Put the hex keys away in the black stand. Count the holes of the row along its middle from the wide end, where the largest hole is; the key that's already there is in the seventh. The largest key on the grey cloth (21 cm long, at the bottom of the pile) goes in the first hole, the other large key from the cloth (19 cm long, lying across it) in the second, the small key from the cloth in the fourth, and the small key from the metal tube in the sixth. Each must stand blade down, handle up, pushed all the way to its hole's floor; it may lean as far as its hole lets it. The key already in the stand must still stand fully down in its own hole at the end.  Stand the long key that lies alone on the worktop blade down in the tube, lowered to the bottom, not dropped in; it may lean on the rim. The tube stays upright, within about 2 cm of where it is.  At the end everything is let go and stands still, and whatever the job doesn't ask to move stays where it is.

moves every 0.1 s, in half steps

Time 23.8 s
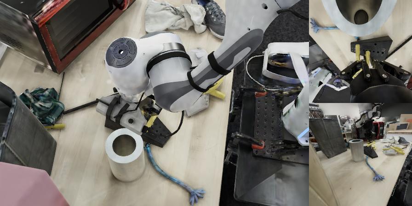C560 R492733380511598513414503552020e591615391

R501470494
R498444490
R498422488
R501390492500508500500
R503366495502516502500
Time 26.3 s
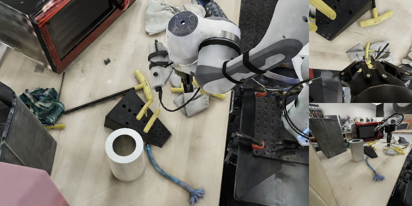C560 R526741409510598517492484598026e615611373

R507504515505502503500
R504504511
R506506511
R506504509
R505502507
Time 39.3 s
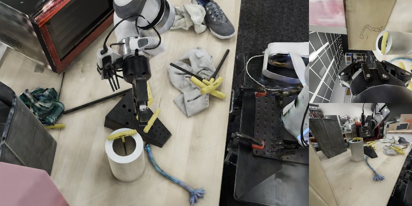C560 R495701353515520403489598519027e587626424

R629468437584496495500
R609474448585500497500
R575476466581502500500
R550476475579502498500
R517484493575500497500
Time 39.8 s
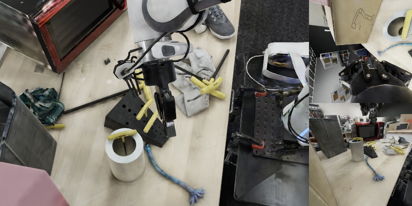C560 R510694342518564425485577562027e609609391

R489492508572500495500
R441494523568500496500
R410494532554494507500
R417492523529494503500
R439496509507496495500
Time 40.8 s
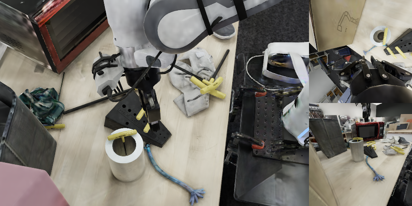C560 R500691346516588456477547585027e604611390

R410514522552506487500e401564333
R376522534571504489500e368596296
R341528540588502495500e341630266
R342544534597498499500e349642255
R351556520602494504500e366650249
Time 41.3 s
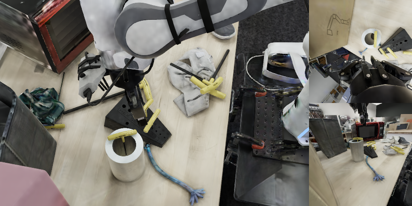C560 R490697354522591465484538591027e594616381

R374550502595490508500e395646265
R404546486583488508500e421636297
R435540479560488504500
R462542492538494499500
R478538516521500494500
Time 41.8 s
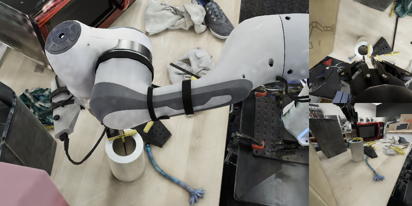C560 R478701350517599502477502597027e585630355

R488528526509502492500
R496522521505502493500
R496520513503502493500
R497522505503502493500
R498520498
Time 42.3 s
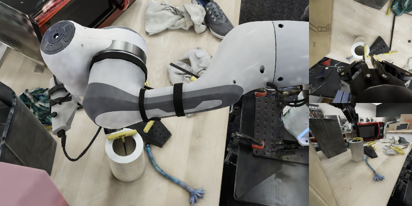C560 R477702354519598503479501598027e582633354

R497516494
R497508494
R499500496
R502496498
R502494500
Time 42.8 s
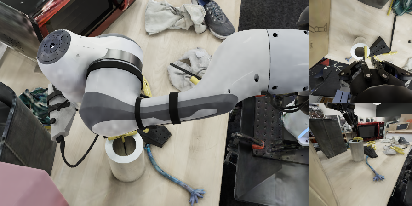C560 R476704353520598505478499598027e581635353

R504494499
R504496499
R506496497
R506498497
R506498497
R504500499
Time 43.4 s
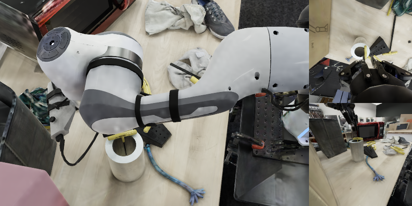C560 R476704353520598505478500598027e581634353

R504502499
R504504501
R504504501
R502502502
hold
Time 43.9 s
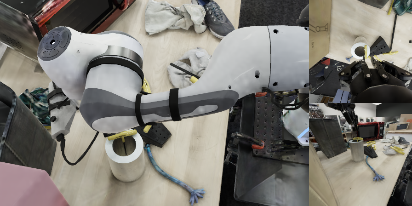C560 R477704353521598504478501598027e581634353

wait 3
R502520500502496502500
R504540499502492502500
R506556501502490502500
R507562503502488502500e511522461
R505556507502488502500e509526458
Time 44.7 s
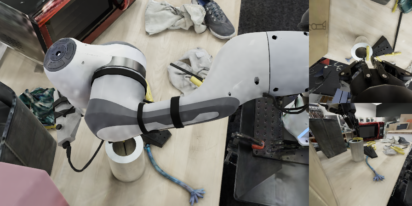C560 R479710352522598504477501597027e582634352

R500548510502490502500
R492540514503492504500
R490532514503494506500
R486520513503494506500e502528467
R486510511503494506500e501526471
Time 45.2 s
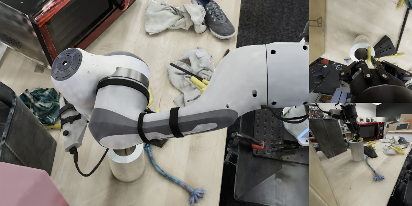C560 R481717352522597504476502597027e584636348

R485504509503494506500
R485504509505494503500
R487502508503494504500
R487502508503494504500
R489502508503494504473
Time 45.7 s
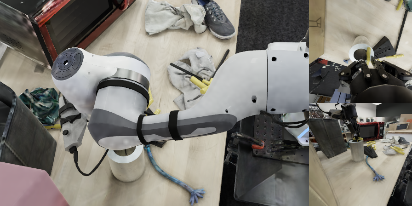C560 R480717353521598505474501597026e584638346

R493502505502496502473
R494502501502498502476
R496500501502500500486
R496500499500500500488
R496500501500500500488
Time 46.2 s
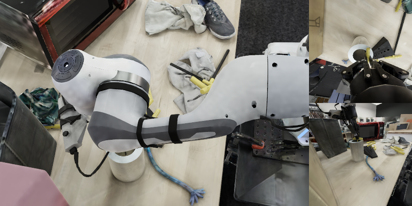C560 R479717353520598506473499596012e584639345

R498500500500500500488
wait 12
R501486496
R503472493
R505446481
R511424470e508498497
R517396469e508494501
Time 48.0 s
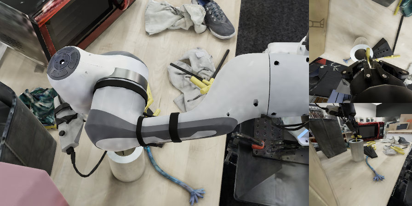C560 R478711351520598506471500596012e583639346

R517376469
R514364477
R513356481
R512346488500502498490
R511336496497498496490e456496552
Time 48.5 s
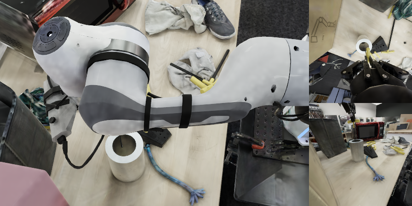C560 R479688348520598506470500595012e581637349

R512366522495488495490e458496552
R512400545493480493490
R514470581492470491490
R519522606490464490490
R526556625490460488490
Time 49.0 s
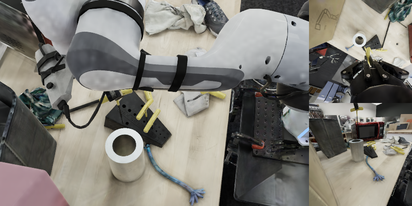C560 R479676361523597505456506590012e576636357

R530574635488458488490
R532578636486458488490
R536578636484458489490
R536568624484462491490
R534562610484464493490
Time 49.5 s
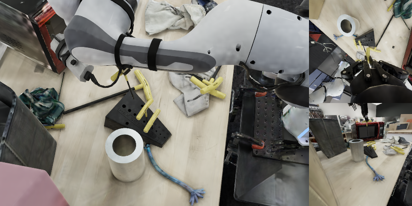C560 R481691388529596505436515575012e576635358

R530546578487472494490
R525532552489478496490e516472524
R520516523493484497490e520472519
R517504503496490499490
R517496491496494501490
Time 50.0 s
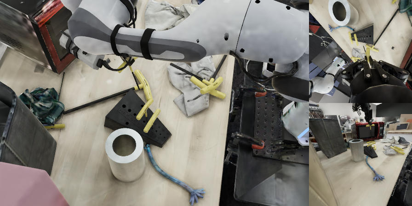C560 R483697398531595504429520568012e575634361

R514494489
R515496493
R517496493
R515498493
R511498494
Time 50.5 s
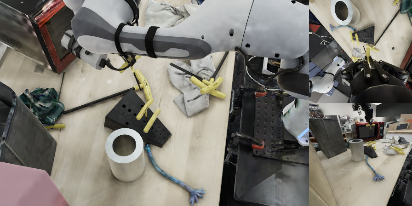C560 R484696398530595504428520566012e577632362

R508500497
hold
hold
hold
hold
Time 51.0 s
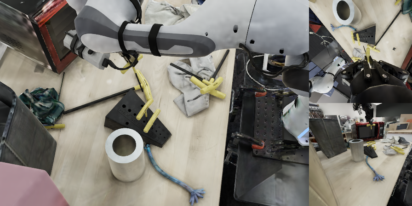C560 R485696397530595503428521566012e578631362

R496498501
R496498501
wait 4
R495514493
R495530485504500501490
R495556472507500505490
R498578464507500507490
R501592457507500507490
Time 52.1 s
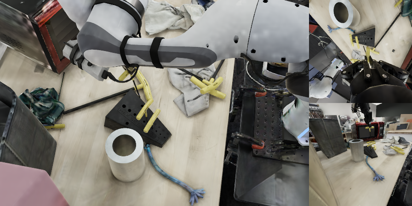C560 R483702393528596506427517566012e580632359

R505596457505500507490
R503586461503500508490
R503574469501502506490
R503554481
R503538493
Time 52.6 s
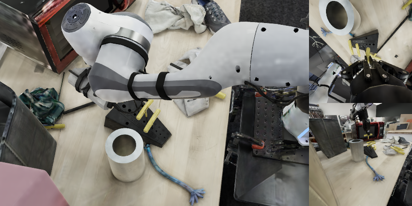C560 R484716387525596511425512565012e582634352

R502526500
R500520500
R500518498
R500518498
R500518498
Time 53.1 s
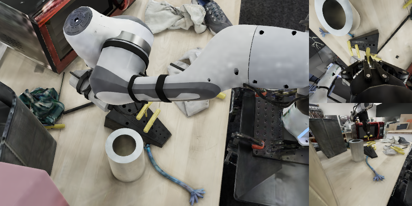C560 R484718387525596511426512566012e582635352

R500518498
R500516498
R500514498
R500512500
R500512500
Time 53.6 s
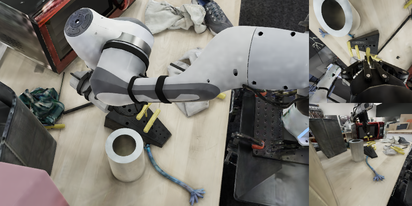C560 R484719387525596510426512566012e582635351

R500510500
R500506502
hold
hold
R500496502
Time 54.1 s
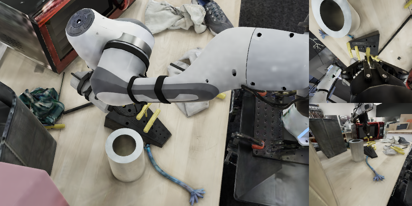C560 R484721386524597509427513567012e582635351

R500496502
hold
hold
hold
hold
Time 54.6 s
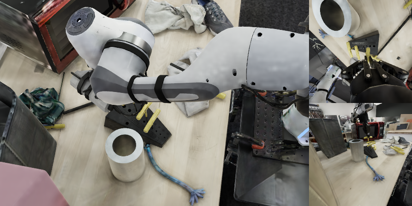C560 R484720387524597509426512566012e582635351

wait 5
R502500502
hold
R502500502
R500502502
R500502502
hold
R501502504
R501504504
R500504502
R498504502
R498504502
R498506502
R498506502
R498506502
R496506503
R498508502
R498510502
R498512502
R498514502
R498518502503500504490
R500520500505500505490
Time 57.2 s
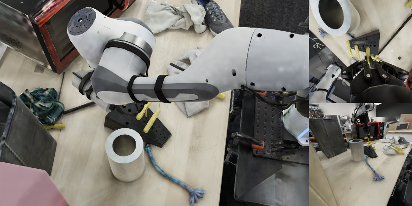C560 R485721387525597508426513566013e582635351

R500520500505500505490
R500520500505500505490
R500516502
R498508502
R497504505
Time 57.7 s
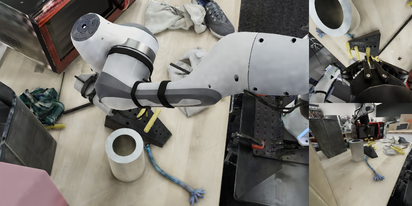C560 R485723387523597510426511566013e583636349

R497502505
R496502503
hold
hold
R502506498503500504490
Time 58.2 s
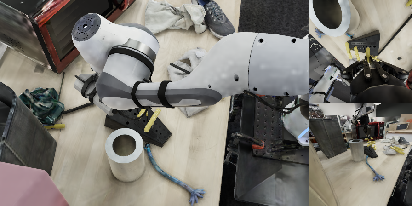C560 R485724387522597511426510566013e584635349

R503510495503500506490
R507516493505500507490
R510518490505502507490
R510518490505502507490
R510518490503502506490
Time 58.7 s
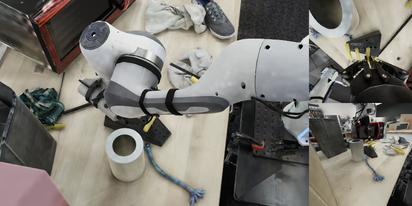C560 R486727386518597514425505566013e587635346

R507516493
R505514495
R504512497
R501512496
R501510496
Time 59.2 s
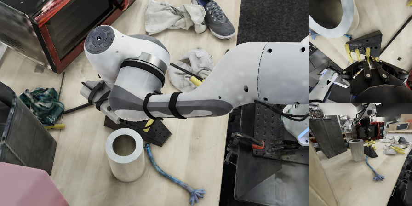C560 R486728386517598514425503566013e588635345

R501510496
R501510496
R501510496
R501510496
R501510496
R501510496
R501510496
R501510496
R501510496
R501510496
R501510496
R501510496
R501510496500502500514
R501510496500502500508
R501510496500500500508
hold
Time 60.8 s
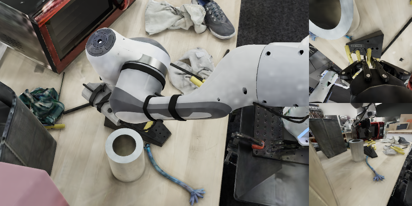C560 R487731386517598514426504567020e588636345

R496492501
R496488499
R496486501
R496486501
R498488500
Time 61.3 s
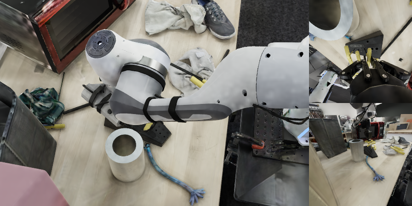C560 R486731386517598515425503567020e588636344

R500490500
R500478498
R499464494
R497440494
R497424494497496496500
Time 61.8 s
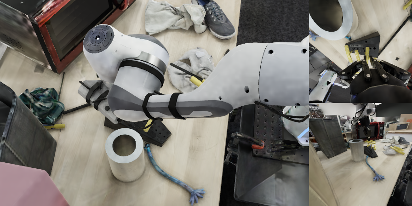C560 R485725385515598515425502566020e588635346

R502434520496480499505
R508452545492462501505
R516476570489446504508
R521496586487436506505
R525518587485430509506
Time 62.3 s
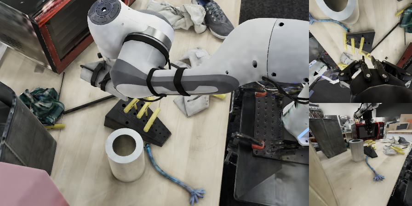C560 R483717395509598515413500549030e591630350

R528532580483426509500e539430584
R529548570483424509500e533434594
R527558562481424509500
R524570553482424511500
R517580552482424511500
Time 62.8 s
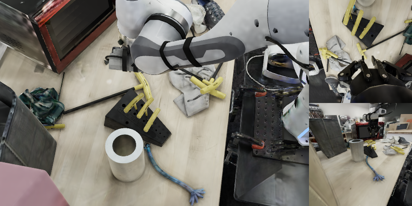C560 R486725412496600508400496502033e594620364

R515582550482424511500
R513582551482424511500
R510574547484432513500
R508566543486438513500
R506552532490452510500
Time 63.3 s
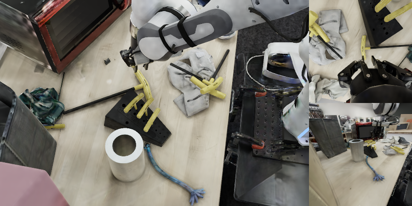C560 R488738422489599496408489462033e590618378

R505542519491462508500
R504528509495476507500
R502518502499486504500
R502514500498492502500
R504512497
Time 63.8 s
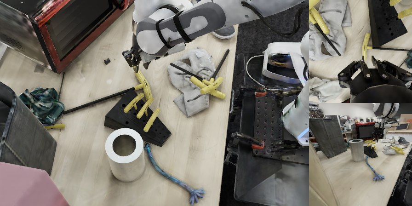C560 R488741424488599492413485452033e588618381

R504512499
R504510501
R505510503
R505508503
R504506501
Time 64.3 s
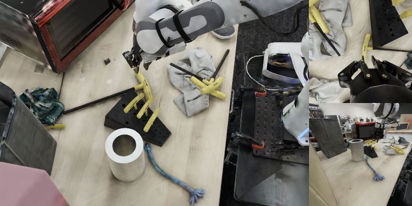C560 R488742424487599491414484451033e587618381

R504504499
hold
hold
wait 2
R502518500
R502538500
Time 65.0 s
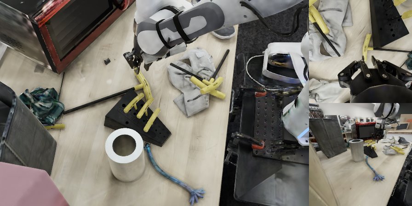C560 R489743424487599491415484451033e587619381

R502554500
R503562506
R499560508
R495554509
R494544509
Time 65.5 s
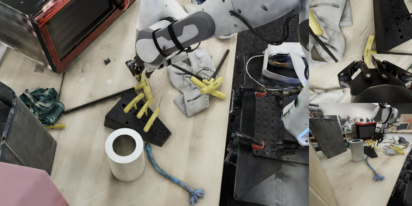C560 R490752422486599490414483451033e583621379

R491534508
R490522510
R490514510
R489508508
R489506508
